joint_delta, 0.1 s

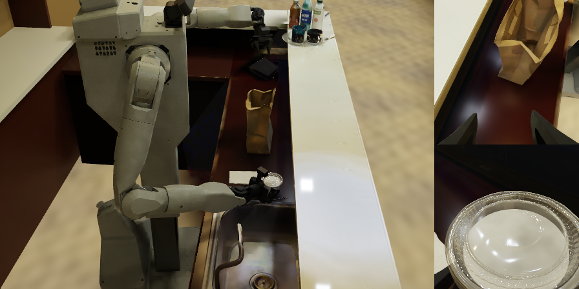R joints 16 -28 19 98 -15 0 17, 476 -131 218, 74 59 -30, 62 -78 0, 80. L joints 20 78 -19 -81 34 0 88, 524 522 547, 9 -70 -71, -99 -12 0, 50. Torso joints -199. Base. Head -6 57. Camera 152 -1655 1495, 5 82 -56, 100 -6 0

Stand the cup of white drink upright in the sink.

R493503503491500500500494 L500500500500500500500499 B500500500
